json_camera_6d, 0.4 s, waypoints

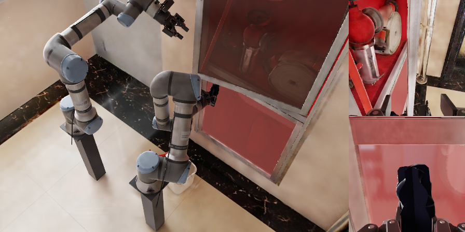R 231 -133 2003, 62 -42 67, 77 51 -39, 36. L 51 -414 1676, 79 60 13, -45 70 -55, 66. Camera 2253, 0 -61 -79
{"right": {"position": [0.231, -0.133, 2.003], "rotation": [0.176, -0.752, -0.635, 0.767, 0.509, -0.390], "gripper": 0.036}, "left": {"position": [0.051, -0.414, 1.676], "rotation": [0.426, -0.376, -0.823, -0.447, 0.704, -0.552], "gripper": 0.066}}

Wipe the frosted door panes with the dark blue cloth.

{"right": {"position": [0.233, -0.133, 2.003], "rotation": [0.175, -0.753, -0.634, 0.767, 0.508, -0.392], "gripper": 0.000}, "left": {"position": [0.045, -0.420, 1.673], "rotation": [0.420, -0.372, -0.827, -0.447, 0.709, -0.546], "gripper": 0.066}}
